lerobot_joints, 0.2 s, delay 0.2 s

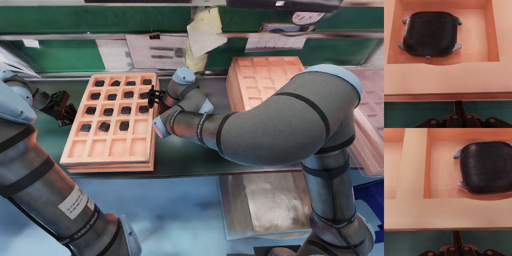R joints -51 -131 -91 -32 109 -48, 602 127 31, 0 42 -91, 100 0 0, 0. L joints -52 -125 -90 -71 70 131, 602 495 32, 0 -43 -90, -100 0 0, 0. Camera 82 -2 768, 54 -3 -84, -4 -100 2
{"right_j1.pos": -51.0, "right_j2.pos": -130.6, "right_j3.pos": -90.6, "right_j4.pos": -32.4, "right_j5.pos": 109.4, "right_j6.pos": -48.4, "right_grip.pos": 0, "left_j1.pos": -51.5, "left_j2.pos": -125.2, "left_j3.pos": -90.2, "left_j4.pos": -70.7, "left_j5.pos": 70.3, "left_j6.pos": 130.8, "left_grip.pos": 0}

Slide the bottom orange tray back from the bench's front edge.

{"right_j1.pos": -51.4, "right_j2.pos": -130.8, "right_j3.pos": -90.9, "right_j4.pos": -31.5, "right_j5.pos": 109.8, "right_j6.pos": -48.9, "right_grip.pos": 0, "left_j1.pos": -51.5, "left_j2.pos": -125.8, "left_j3.pos": -90.1, "left_j4.pos": -70.7, "left_j5.pos": 70.0, "left_j6.pos": 131.0, "left_grip.pos": 0}
